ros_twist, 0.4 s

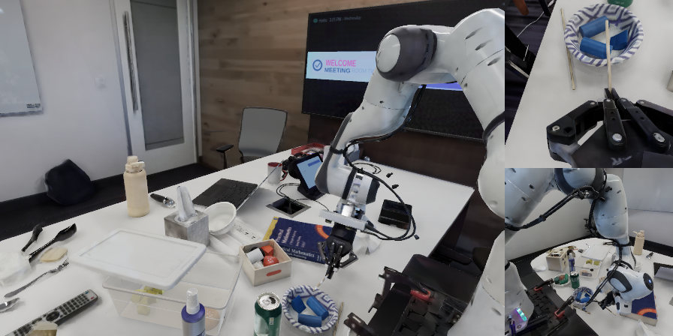R 372 -153 52, -8 63 -77, 100 8 -4, 4. Camera 89 543 646, 62 -71 -34, -75 -67 3

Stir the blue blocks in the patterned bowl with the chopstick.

twist: {linear: {x: 0.000, y: 0.000, z: -0.010}, angular: {x: -0.01, y: 0.00, z: 0.01}}
gripper: {position: 0.003}
